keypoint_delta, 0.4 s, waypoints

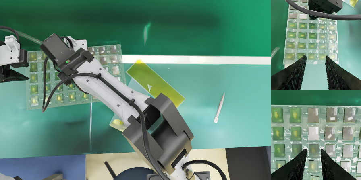R -97 687 246, -5 94 34, 99 0 15, 32. L -254 624 216, 58 82 1, 13 -8 -99, 42. Camera 712, 12 96 26, 99 -12 0

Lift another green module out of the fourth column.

R500513500507503496498502495 L500500500501500496500500505
